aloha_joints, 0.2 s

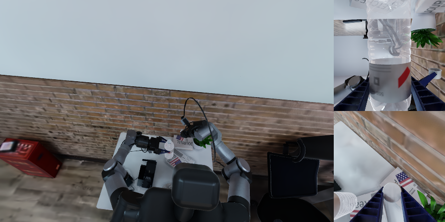R joints -72 -33 39 -74 -62 65 -89, 580 -12 241, 48 47 -74, 70 -71 0, 29. L joints -51 42 -33 -49 133 79 10, 453 75 216, 2 -95 -31, 100 2 0, 65. Camera -109 65 1265, 65 4 -76, 10 -100 3
[-0.889, 0.735, -0.577, -0.849, 2.327, 1.374, 0.167, 0.63, -1.261, -0.581, 0.682, -1.289, -1.075, 1.143, -1.562, 0.28]

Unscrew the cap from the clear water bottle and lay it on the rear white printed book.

[-0.889, 0.735, -0.577, -0.849, 2.327, 1.374, 0.167, 0.24, -1.172, -0.463, 0.701, -1.243, -0.802, 1.082, -1.327, 0.00]
